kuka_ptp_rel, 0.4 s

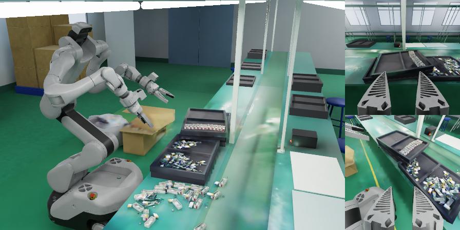R joints -21 -60 -26 -132 66 -77 9, 475 -94 206, 33 47 -82, 82 -57 0, 72. L joints 82 1 -14 -162 -5 69 -9, 468 287 245, 87 1 -49, 0 -100 0, 107. Base. Camera 1209 -1654 886, -33 88 -34, 94 35 0

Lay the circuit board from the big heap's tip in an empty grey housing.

R: GRIP(72.1)
L: GRIP(107.8)
SET_base({forward 18.9, left -6.5, turn_left 0.00})
